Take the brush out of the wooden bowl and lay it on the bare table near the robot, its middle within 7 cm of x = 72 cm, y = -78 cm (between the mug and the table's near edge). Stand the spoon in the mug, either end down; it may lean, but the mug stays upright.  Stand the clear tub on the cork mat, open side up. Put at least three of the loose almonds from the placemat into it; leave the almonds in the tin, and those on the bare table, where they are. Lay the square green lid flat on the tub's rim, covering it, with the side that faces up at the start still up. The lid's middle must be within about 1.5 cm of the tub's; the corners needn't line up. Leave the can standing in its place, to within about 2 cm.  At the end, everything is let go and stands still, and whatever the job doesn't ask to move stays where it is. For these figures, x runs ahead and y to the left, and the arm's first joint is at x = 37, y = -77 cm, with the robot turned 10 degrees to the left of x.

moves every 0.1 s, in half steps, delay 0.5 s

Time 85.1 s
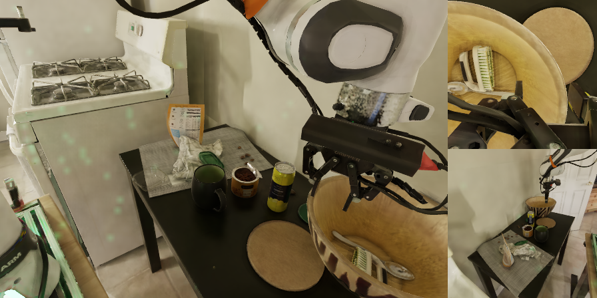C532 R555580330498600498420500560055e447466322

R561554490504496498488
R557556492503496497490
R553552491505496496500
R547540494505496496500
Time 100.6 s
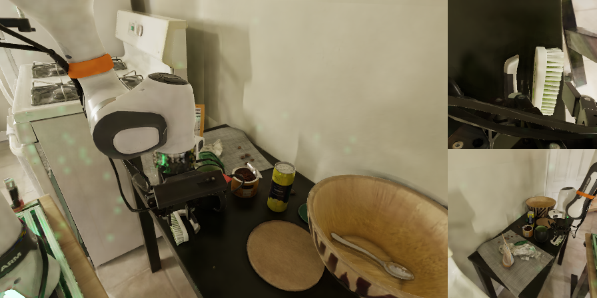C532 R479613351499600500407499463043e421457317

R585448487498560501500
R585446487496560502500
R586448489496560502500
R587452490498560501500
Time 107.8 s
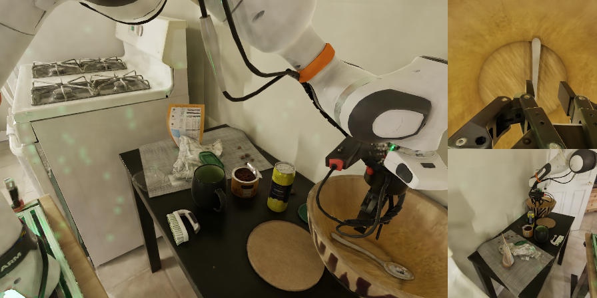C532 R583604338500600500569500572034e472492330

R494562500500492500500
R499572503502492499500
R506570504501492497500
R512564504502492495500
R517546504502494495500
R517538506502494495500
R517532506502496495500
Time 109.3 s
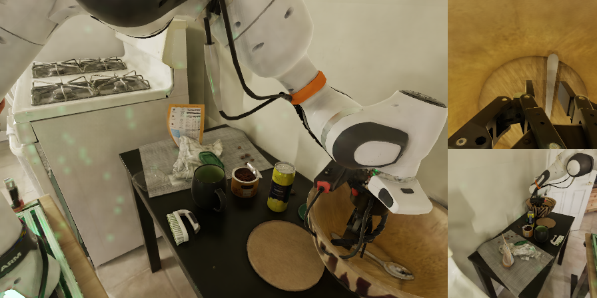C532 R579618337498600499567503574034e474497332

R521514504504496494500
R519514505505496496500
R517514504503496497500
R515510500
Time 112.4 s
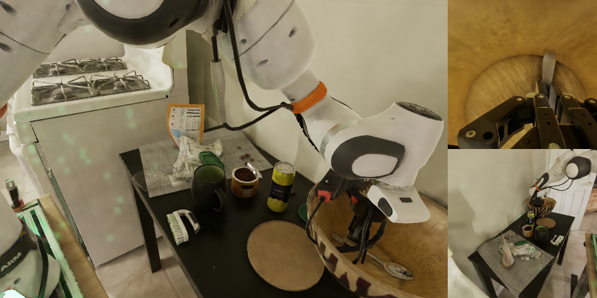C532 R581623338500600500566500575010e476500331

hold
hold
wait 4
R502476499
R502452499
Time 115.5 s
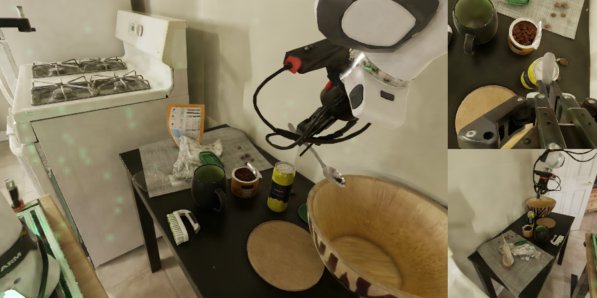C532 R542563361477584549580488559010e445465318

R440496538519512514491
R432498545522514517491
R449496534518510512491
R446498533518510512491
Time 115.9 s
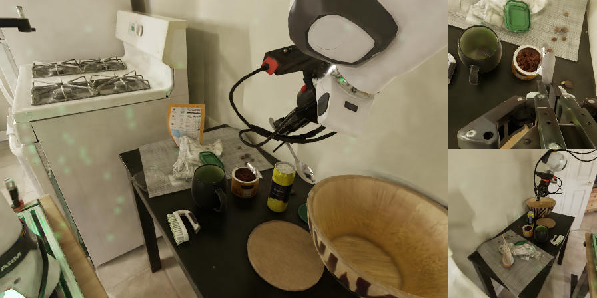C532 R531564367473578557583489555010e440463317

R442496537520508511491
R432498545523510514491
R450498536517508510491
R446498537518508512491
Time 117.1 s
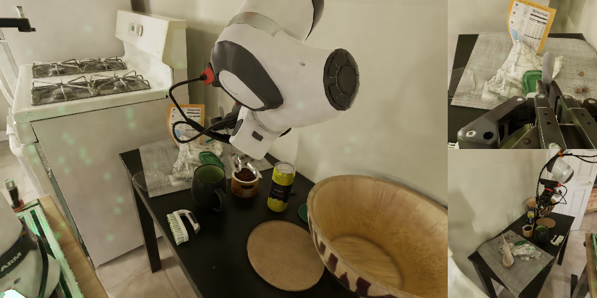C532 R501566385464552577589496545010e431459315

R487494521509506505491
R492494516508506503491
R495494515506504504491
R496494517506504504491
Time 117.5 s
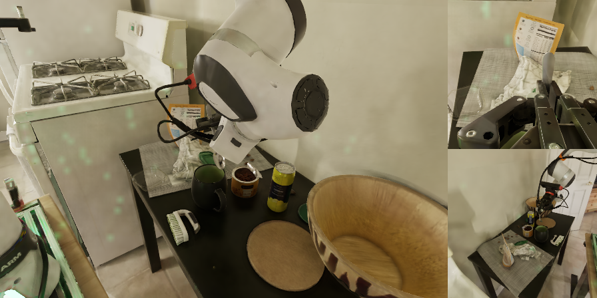C532 R493566389462545581590498543010e429458315

R496494517505504502491
R496494517505504502491
R502494514505504502491
R506494510
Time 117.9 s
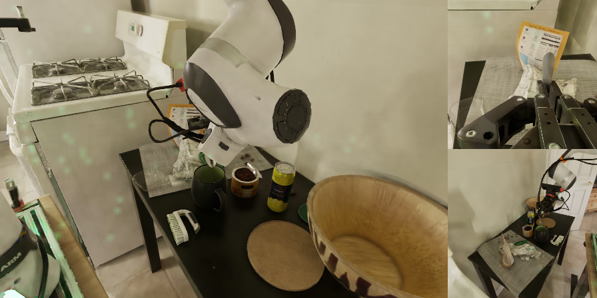C532 R489567391462541583591499542010e428458315

R512494508
R514494507
R516494507
R516494507
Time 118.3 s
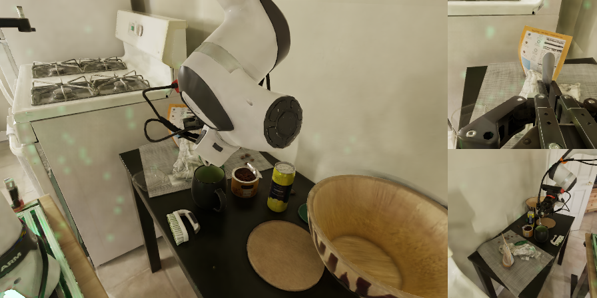C532 R487567392461538584591500542010e428458315

R513494505
R512496504
R510498503
R509500501
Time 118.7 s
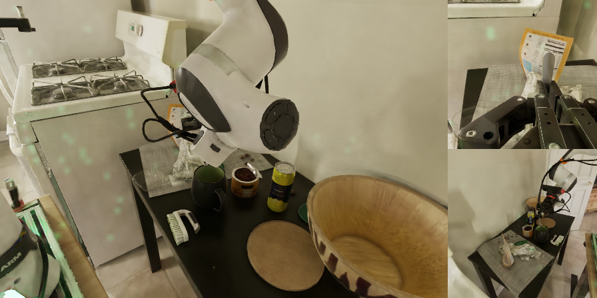C532 R487567392462538584591501541010e428458315

R506502500
R504502498
R504504498
R502504499
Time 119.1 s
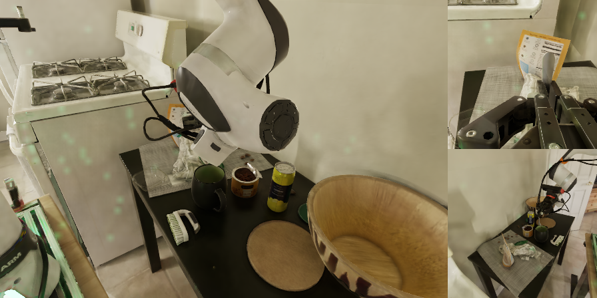C532 R487566393463537585592500540010e428458315

R502504499
R502504499
R502504499
R502504499
hold
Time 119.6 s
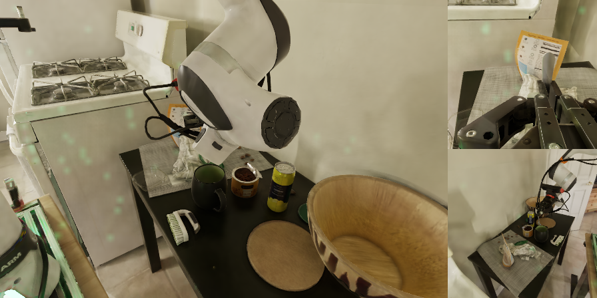C532 R488565393463537585592499540009e428458315

hold
hold
hold
hold
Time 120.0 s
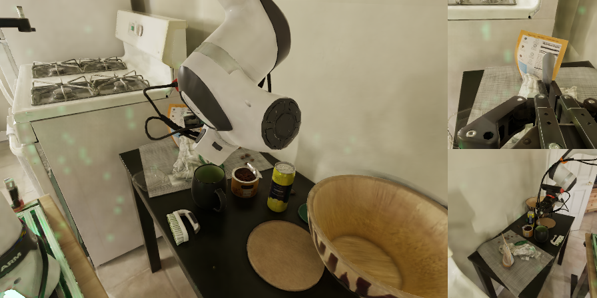C532 R488566393463537585592500540009e428458315

hold
R501520493
R505540487
R507562480
R512578476
R515588472
R517588474
R516566481
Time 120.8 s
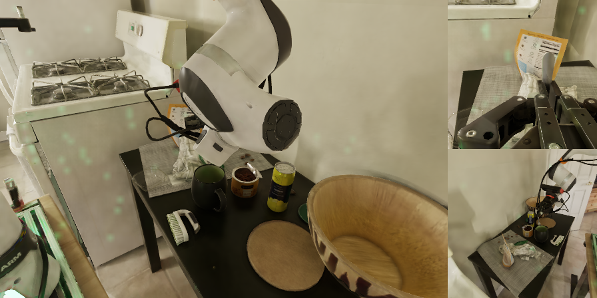C532 R488567393463537585592501540009e430459316

R515558483
R514550486
R514544486
R512536487
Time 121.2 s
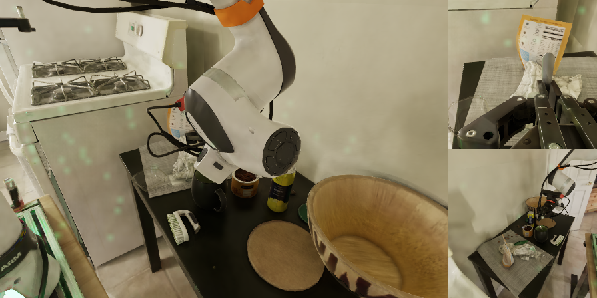C532 R489578389462537585592502540009e437461318

R512532487
R511528489
R509526490
R509524490
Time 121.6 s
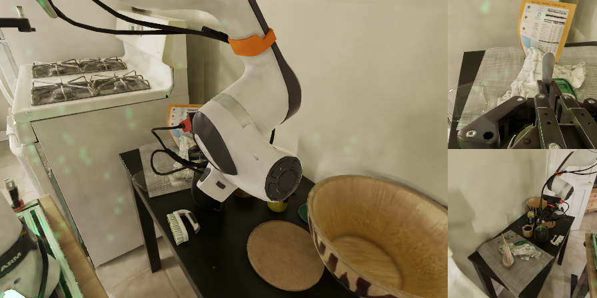C532 R490586387462537585591502540009e444465319

R509524490
R509524490
R509520490
R508516493
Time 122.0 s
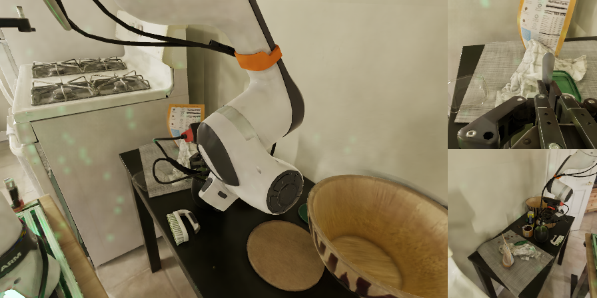C532 R491590386462537585591502541009e448467320

R506510493
R505506496
R505502496
R505502496
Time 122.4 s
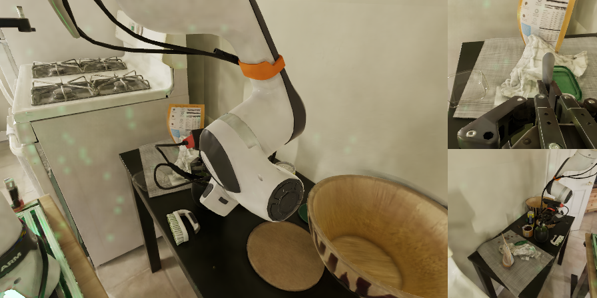C532 R491593385462537585591502541009e450468321

R503502497
R502502495
hold
hold
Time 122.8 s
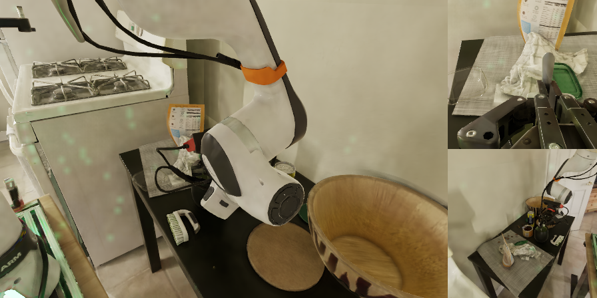C532 R492594385462537585591502541009e451469321

R494502502
R493500503
R493500503
R494500502
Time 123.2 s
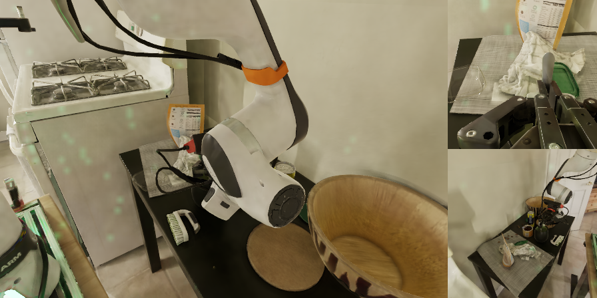C532 R493594384463537585592500540009e451469321

hold
hold
hold
hold
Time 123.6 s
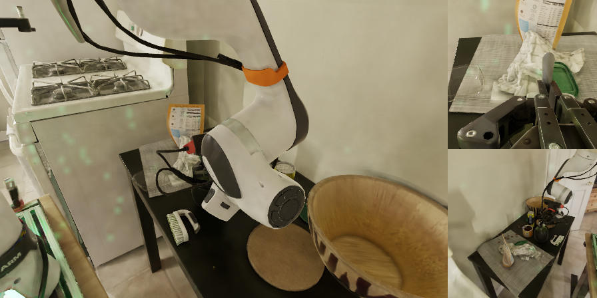C532 R492594384463537585592500540009e451469321

R500498500499500498531
R500498500499500498531
R500498500500500500530
R500498500500500500520
R500498500500500500510
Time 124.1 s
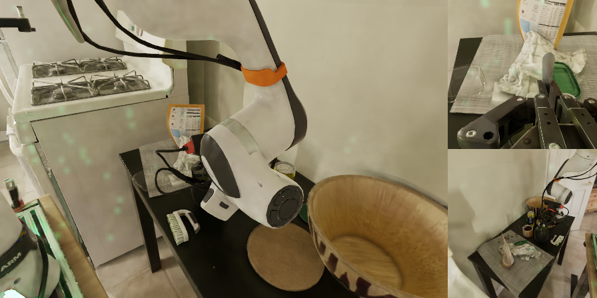C532 R492594384463537585592500540010e451469321

hold
hold
hold
hold
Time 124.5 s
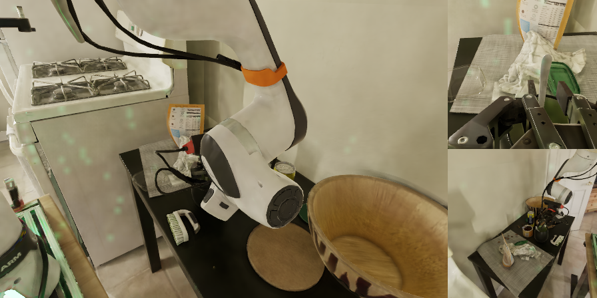C532 R492594384463537585592500540040e451469321

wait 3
R506484483
R512470467
R521438450
R520408438
R488402449491496493500
R459408463481494484500
R420438485471492477500
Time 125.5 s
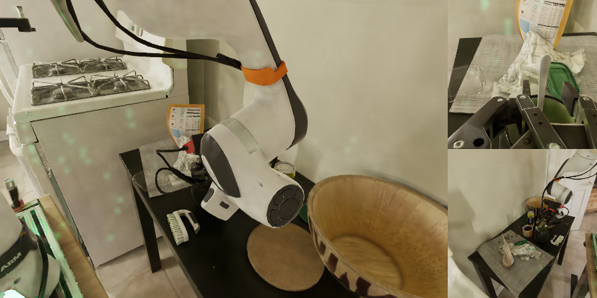C532 R493593384464537585592499540041e449468320

R398470499464492469500
R388500507460492467500
R387520509460492465500
R394532505458490465500
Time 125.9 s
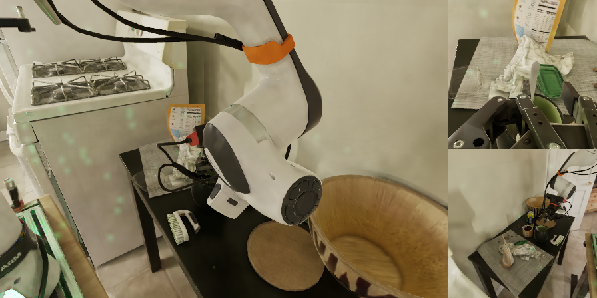C532 R496582377466540585592495540041e440463316

R401540501457490464500
R409544500459490463500
R414546501460490465500
R425542502466492469500
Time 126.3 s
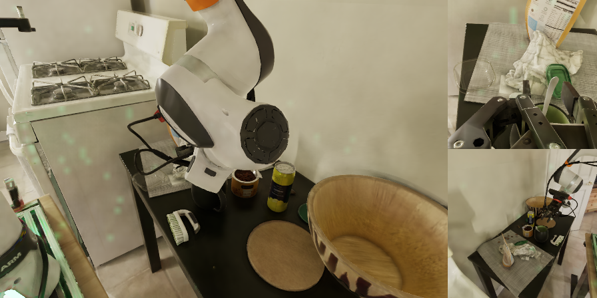C532 R483580379471558576589486544041e420457312

R438536506470492473500
R441538509470492473500
R440544512469492472500
R433550515465490471500
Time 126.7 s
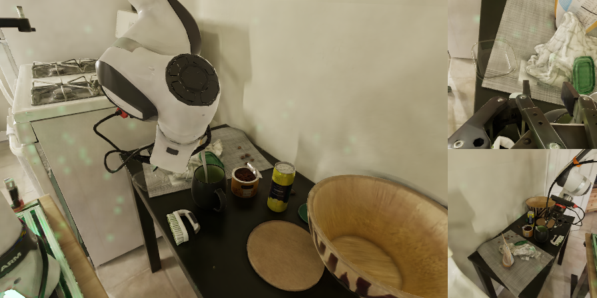C532 R469587380480577561582480553041e404455308

R427552517465490471500
R444540516473492481500
R449538517476492484500
R457538516477492486500
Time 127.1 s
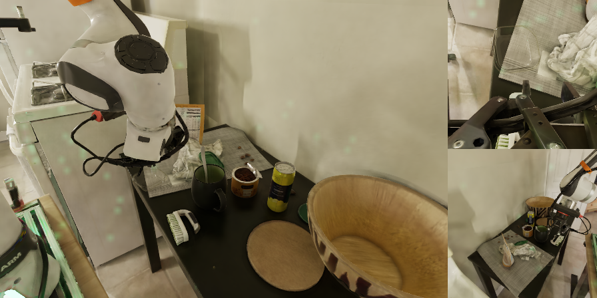C532 R460594381490588547576477560041e396456307

R459538515475492486500
R460536514478492489500
R463532515482494492490
R470526512484496493490e498504542
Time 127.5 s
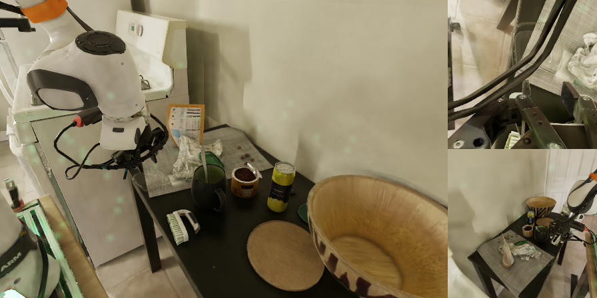C532 R451599382500594533570476567041e393456309

R477524512485496495492e494504539
R480522510488496496500
R481518512488498498500
R480518515488498498500
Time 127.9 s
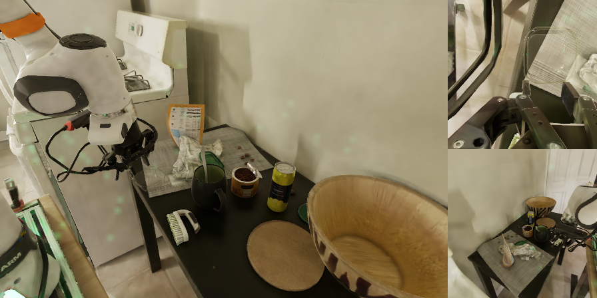C532 R445603383507597524565478572039e391456312

R478518515488498498500
R483514516491498499500
R487510516
R491508515
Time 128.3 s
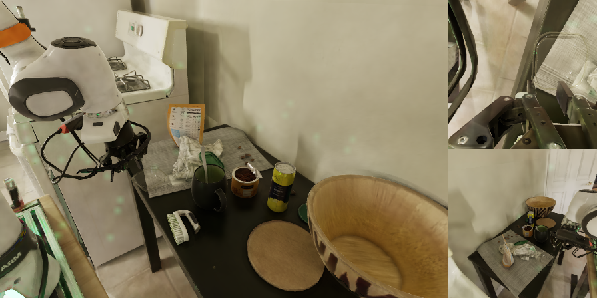C532 R442605383510598518563479575030e389457315

R493506516
R493506516
R492506516
R490506513
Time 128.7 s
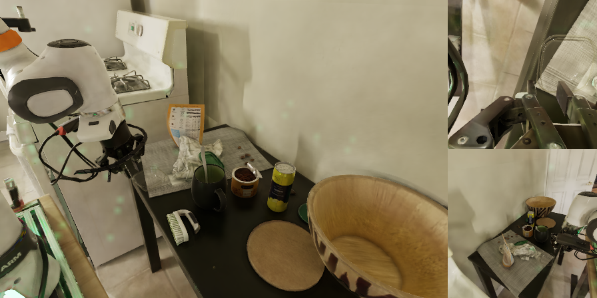C532 R441607383513598514562481576030e387458317

R492504507
R495504504
hold
hold
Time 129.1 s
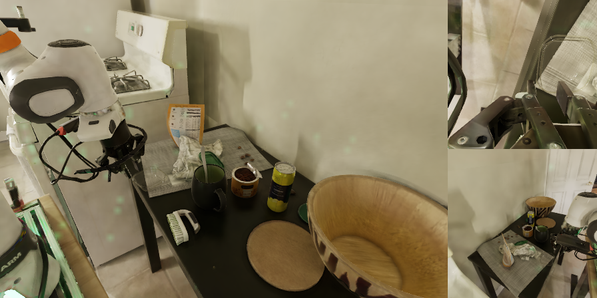C532 R441607384513598513562481576030e388458318

hold
hold
hold
hold
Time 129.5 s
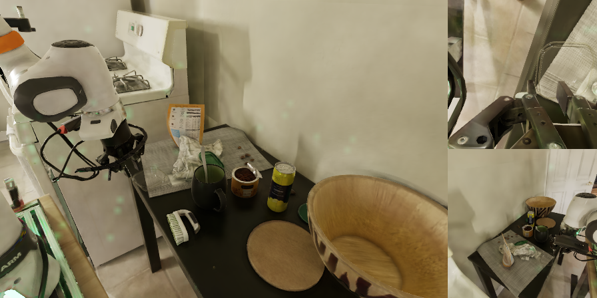C532 R440608385511598513563483576030e389457319

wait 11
R498500496
R499518498
R500536500
R503552503501502502500
R503560507503504503500
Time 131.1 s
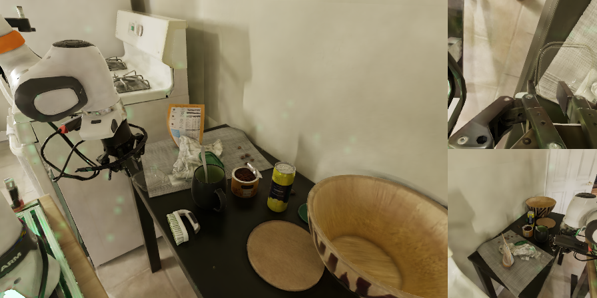C532 R440607385511598513563483576030e390457320

R499560513505506507500
R495552519507506508500
R493534525510506509500e597508542
R492528529512506508500e580510537
R492524529511504506500e566512536
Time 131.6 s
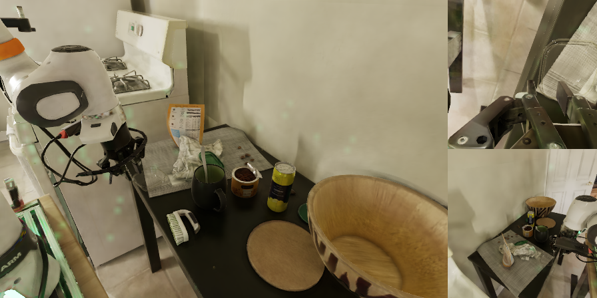C532 R441612383515598510561483578030e394458324

R495522530513504505500e558514537
R497520534513504505500e553514539
R500520532511504506500e547516541
R505516533512504504500e537516539
